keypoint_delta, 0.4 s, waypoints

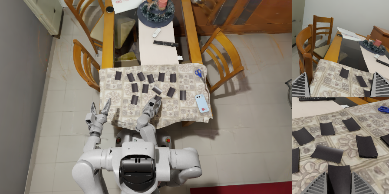R 77 1298 405, 33 65 68, 91 -4 -41, 44. L -306 1100 333, -1 34 94, 94 -32 12, 119. Camera 1333, -1 95 31, 100 1 0

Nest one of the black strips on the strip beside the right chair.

R503506501490500505512499494
